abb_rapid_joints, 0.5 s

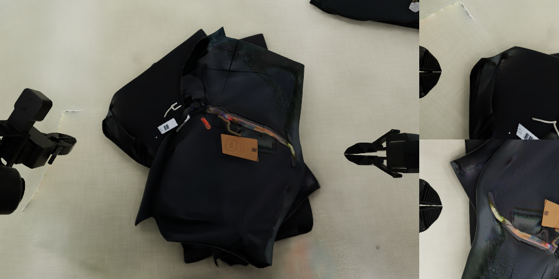R joints 8 -60 -21 -127 -1 26 82, 402 -318 141, 31 48 -82, 95 -9 31, 0. L joints -50 66 -31 -112 18 78 -61, 506 364 140, 37 -27 -89, -70 -72 -7, 0. Camera 207 50 836, 36 -4 -93, -11 -99 0
T_ROB_R: MoveAbsJ [8.4,-59.8,-21.3,-127.0,-1.2,25.7,82.0], vmax, fine, tool0;
T_ROB_R: g_MoveTo 0.0;
T_ROB_L: MoveAbsJ [-50.1,65.8,-31.4,-111.7,18.4,78.3,-60.9], vmax, fine, tool0;
T_ROB_L: g_MoveTo 0.0;

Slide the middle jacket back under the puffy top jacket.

T_ROB_R: MoveAbsJ [-5.3,-68.8,-3.4,-124.9,-0.9,23.5,81.7], vmax, fine, tool0;
T_ROB_L: MoveAbsJ [-60.7,63.2,-45.2,-108.5,11.6,77.8,-67.6], vmax, fine, tool0;
